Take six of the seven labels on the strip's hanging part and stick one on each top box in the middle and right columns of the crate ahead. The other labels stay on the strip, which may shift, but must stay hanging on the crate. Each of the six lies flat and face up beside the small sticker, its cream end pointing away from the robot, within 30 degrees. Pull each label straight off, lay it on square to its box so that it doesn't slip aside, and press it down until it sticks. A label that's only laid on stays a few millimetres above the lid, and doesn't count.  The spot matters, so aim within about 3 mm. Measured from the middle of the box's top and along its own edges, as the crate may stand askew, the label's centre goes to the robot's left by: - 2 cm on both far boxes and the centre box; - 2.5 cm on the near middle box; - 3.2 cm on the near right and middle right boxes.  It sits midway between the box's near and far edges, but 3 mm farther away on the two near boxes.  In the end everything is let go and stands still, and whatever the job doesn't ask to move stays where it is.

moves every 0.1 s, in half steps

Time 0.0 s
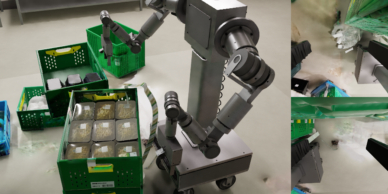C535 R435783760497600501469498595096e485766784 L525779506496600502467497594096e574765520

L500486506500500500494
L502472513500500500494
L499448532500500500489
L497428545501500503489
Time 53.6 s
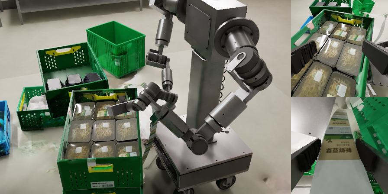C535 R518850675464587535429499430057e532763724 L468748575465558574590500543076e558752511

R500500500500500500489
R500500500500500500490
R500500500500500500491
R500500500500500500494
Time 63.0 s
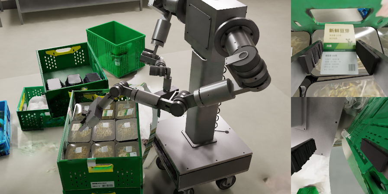C535 R530823656493600501420496440076e523767731 L414790589435576505502496600053e541743568

R489616526518494510500 Le495498483
R489618526517496512500 Le494498481
R489618526517494512500
R489616526518494510500
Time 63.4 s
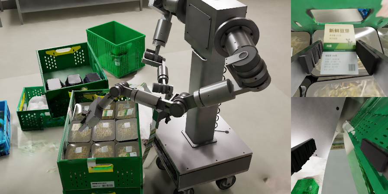C535 R527850662484598514423496436076e527766730 L414790589435576504502496600053e541743566

R490602522516496510500
R493588521512496508500
R495558513509496505500e536480470
R497532508506498502500e530482475
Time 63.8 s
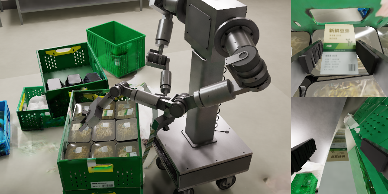C535 R525867665478595521425497434076e533762723 L414790589435576505502496600053e541743566

R505514504 Le495498485
Le495498485
hold
hold
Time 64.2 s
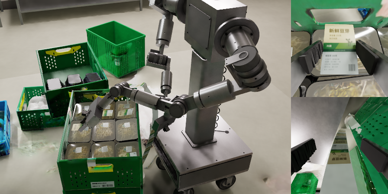C535 R525868666478595521425498434076e534762722 L414790589435576504502496600053e541743564

hold
hold
hold
hold
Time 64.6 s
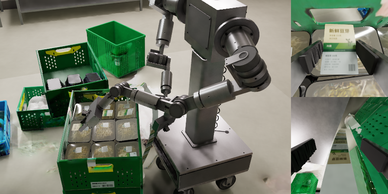C535 R525868666478595521425498434076e534762722 L414790589436576505502496600053e541743564

hold
L496508499501500503500
L493518495
L498530495501498503500
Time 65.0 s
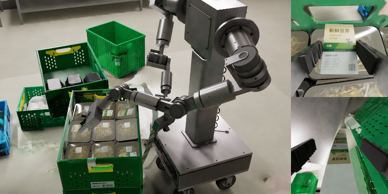C535 R525868666478595521425498434076e534762722 L413793589434575505502495600053e541743564

L497534497
L501528498
L502518501
L499510502
